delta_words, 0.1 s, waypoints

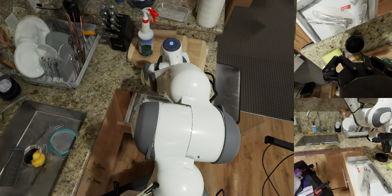R 109 837 609, 7 97 25, -82 -9 57, 59. Camera 1073, -1 87 50, 100 1 0

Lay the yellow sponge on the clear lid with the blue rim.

R right 40 away 9 tipnear 4 cw 24 tipleft 4 open 7
